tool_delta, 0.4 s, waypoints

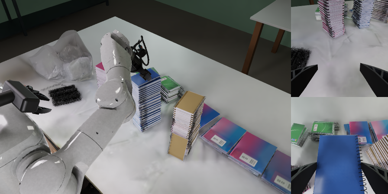R -15 718 962, 45 83 33, 60 -1 -80, 79. L -501 884 942, 75 58 31, 38 0 -93, 90. Camera 1038, 0 66 75, 100 1 0

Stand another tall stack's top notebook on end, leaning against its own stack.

R458498436522511453497
